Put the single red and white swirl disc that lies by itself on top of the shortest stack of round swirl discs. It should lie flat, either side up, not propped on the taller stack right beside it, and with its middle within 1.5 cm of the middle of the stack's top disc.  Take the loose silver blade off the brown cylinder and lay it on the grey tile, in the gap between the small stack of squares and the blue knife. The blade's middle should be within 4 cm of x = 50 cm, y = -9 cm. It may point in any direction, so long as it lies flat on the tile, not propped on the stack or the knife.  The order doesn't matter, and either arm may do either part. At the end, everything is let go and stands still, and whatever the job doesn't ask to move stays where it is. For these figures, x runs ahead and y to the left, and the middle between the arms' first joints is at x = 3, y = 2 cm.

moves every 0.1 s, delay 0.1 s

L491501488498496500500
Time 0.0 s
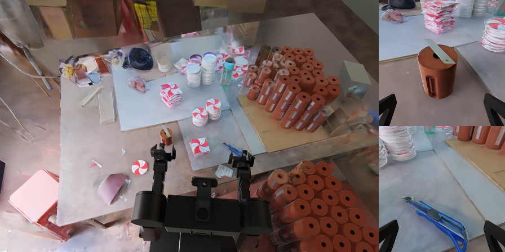C557 R583817411506537593600500494099e587814290 L468814418504533594600499496099e451815298

L484502475495493499500
L482501471496493499500
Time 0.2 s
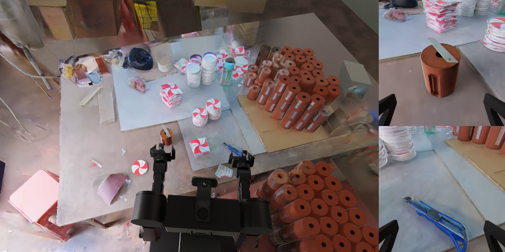C557 R583817411506537593600500494099e587814290 L464815414500536593600499500099e451815295

L483501470496493498500
L482501470496492498500
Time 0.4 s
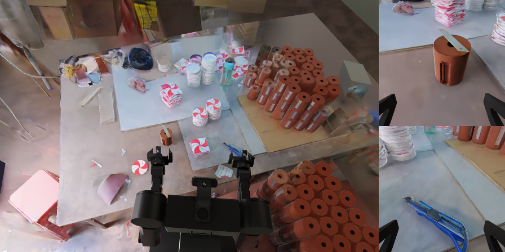C557 R583817411506537593600500494099e587814290 L461816409496539592600499505099e451814290

L484500472497492498500
L484503471496492498500
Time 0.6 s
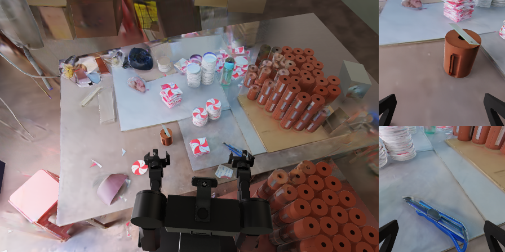C557 R583817411506537593600500494099e587814290 L456816404491542590599498511099e452813285

L482503470496492498500
L483504472496492499500
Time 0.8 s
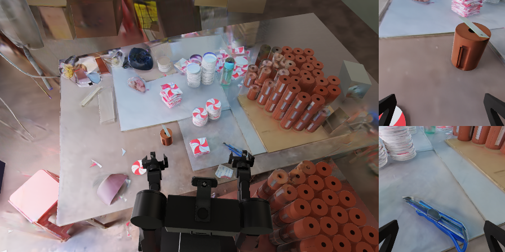C557 R583817411506537593600500494099e587814290 L452817398486545588599498516099e452813281

L483507472495492498500
L484508471495492498500
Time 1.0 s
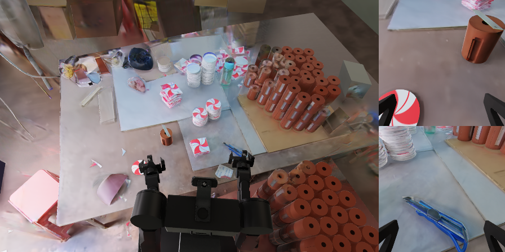C557 R583817411506537593600500494099e587814290 L449818394482548586598499521099e453811276

L483508472496492499500
L485513472495492498500e501492478
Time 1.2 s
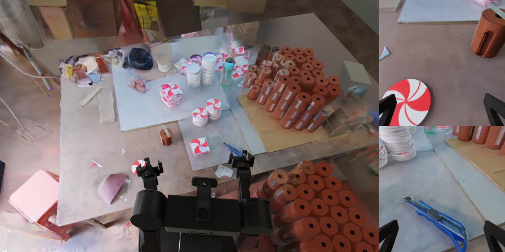C557 R583817411506537593600500494099e587814290 L445820388477550583596499527099e454810272

L484515472495492497500e500492479
L487514474495494498500
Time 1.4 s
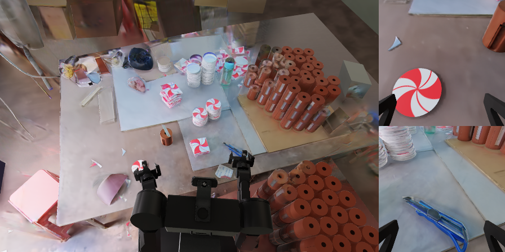C557 R583817411506537593600500494099e587814290 L442823383474554580595498532099e454809268

L485516476495493499500
L488516481497493499500
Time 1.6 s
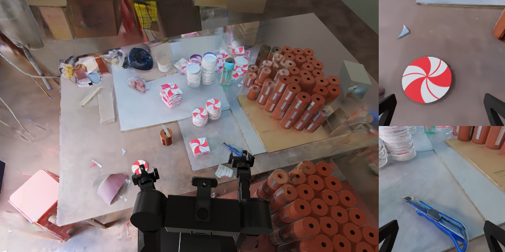C557 R583817411506537593600500494099e587814290 L438825379470556577593500536099e454807265

L491519482496494499500
L494521483495495498500e500495491
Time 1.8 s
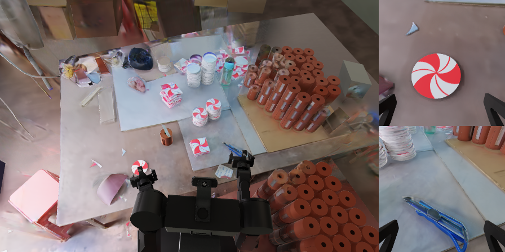C557 R583817411506537593600500494099e587814290 L436827377467557575592500540099e455807264

L495516488496496498500e496496494
L499513498
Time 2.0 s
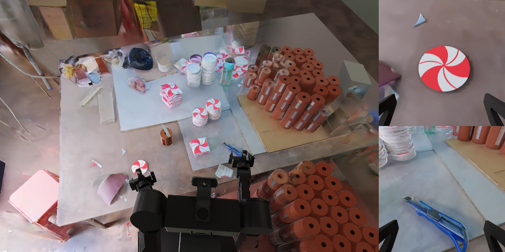C557 R583817411506537593600500494099e587814290 L434830374464558573590500544099e455806263

L500510505
L500510506
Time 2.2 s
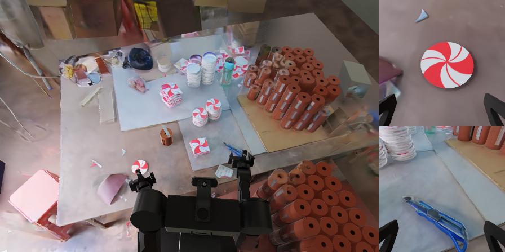C557 R583817411506537593600500494099e587814290 L433832374464560572590501544099e454806263

L500507509
L500506509
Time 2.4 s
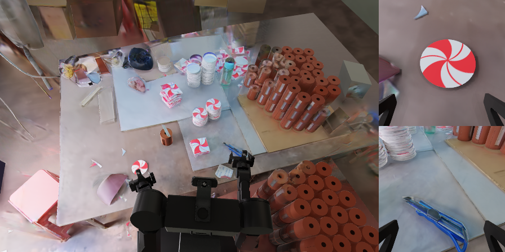C557 R583817411506537593600500494099e587814290 L433832375464560572590501544099e454807264

L500507508
L500507508
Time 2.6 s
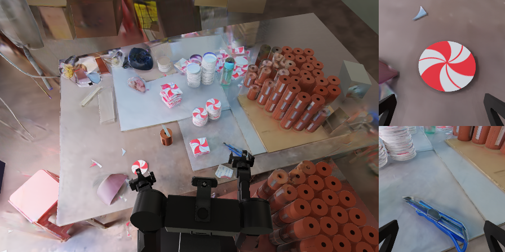C557 R583817411506537593600500494099e587814290 L433833376464560572590501544099e454807265

L501506507
L501504504e492500503
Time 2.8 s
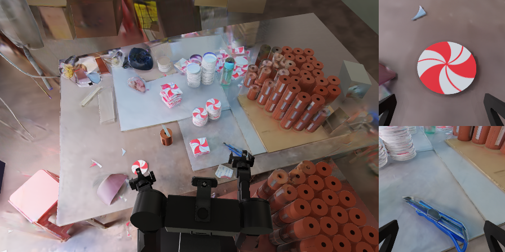C557 R583817411506537593600500494099e587814290 L433834377464560572590501544099e453808266

L502503502e493499502
L502502502
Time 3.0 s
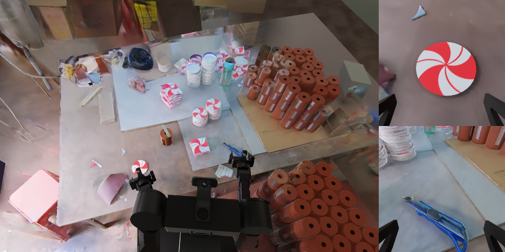C557 R583817411506537593600500494099e587814290 L433834378464559572590501544099e453808266

L502503500
L502503500
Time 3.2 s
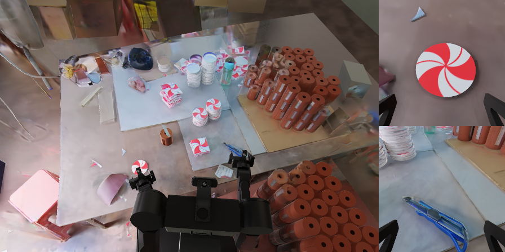C557 R583817411506537593600500494099e587814290 L433834378464559572590501544099e452808266

L502503500
L501502500
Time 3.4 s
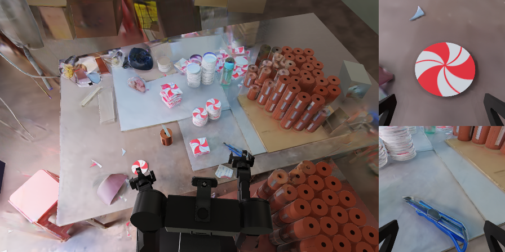C557 R583817411506537593600500494099e587814290 L433834378465560572590501544099e452808266

hold
hold
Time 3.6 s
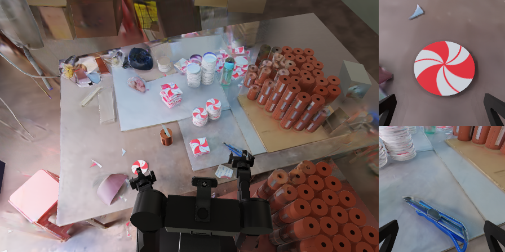C557 R583817411506537593600500494099e587814290 L433835378465560572590500544099e452808267

hold
L499510508
L499520515
L500517513
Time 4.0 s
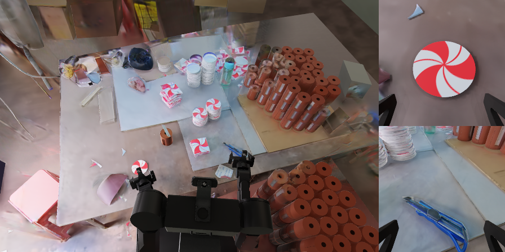C557 R583817411506537593600500494099e587814290 L433838380465559572590501544099e452809269

L497510511
L494506511
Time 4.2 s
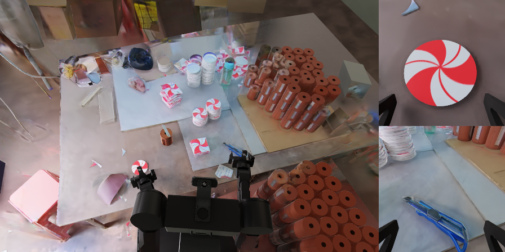C557 R583817411506537593600500494099e587814290 L433840382465560572590500544099e452810271

L491503516
L491503515
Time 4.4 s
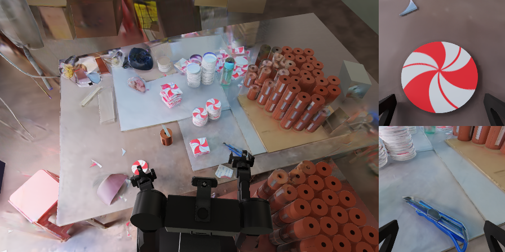C557 R583817411506537593600500494099e587814290 L432840385465559572590500543099e451810274

L492502512
L494502506
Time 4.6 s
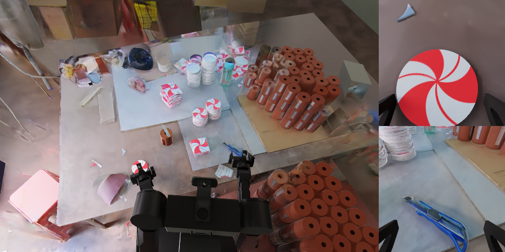C557 R583817411506537593600500494099e587814290 L431841388465559573590500543099e450811276

L494502505
L494501505
